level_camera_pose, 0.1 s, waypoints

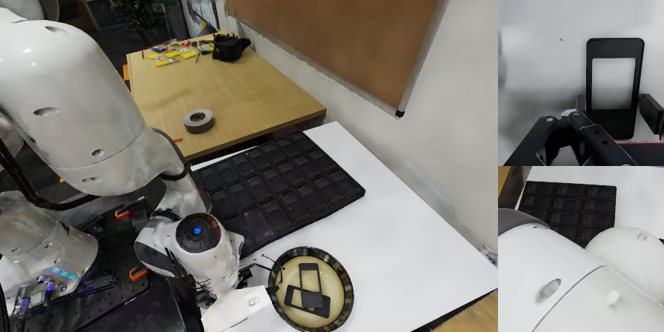R -118 682 194, 0 100 0, -91 0 -42, 58. Camera 696, -7 71 70, 100 10 0
R470671298500600500409500458058

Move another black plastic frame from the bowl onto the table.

R471671298500600500409500458064
